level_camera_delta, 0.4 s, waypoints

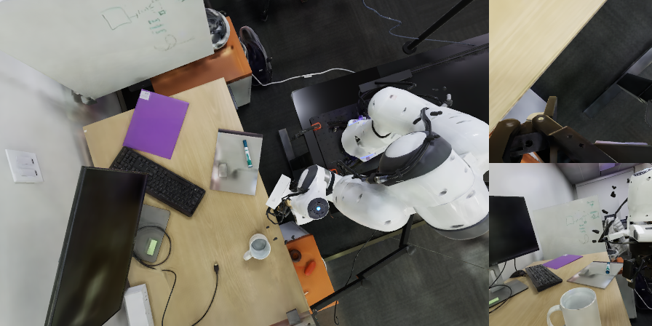R 180 1080 -48, -15 99 8, 50 1 87, 87. Camera 1126, 0 100 9, 100 0 0

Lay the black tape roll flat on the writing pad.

R560584376513445506501
